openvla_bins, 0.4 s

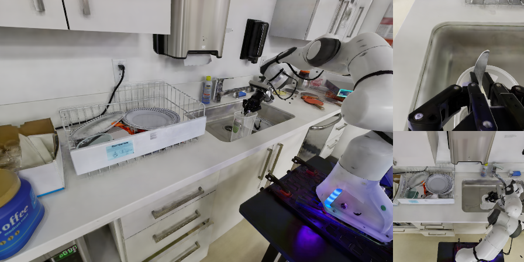R 287 -110 1144, -68 70 -21, -62 -41 67, 15. Camera 669, 9 -86 -50

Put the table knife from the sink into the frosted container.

127 136 133 128 128 129 0
